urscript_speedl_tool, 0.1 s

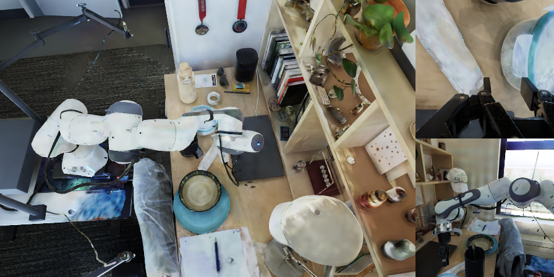R 51 1189 623, -41 77 48, -35 -62 70, 41. Camera 1273, 0 89 46, 100 0 0

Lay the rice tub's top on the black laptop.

speedl(in_tool([0.022, 0.055, 0.052, -0.50, 0.07, -0.23]), a=5)
rq_move(130)
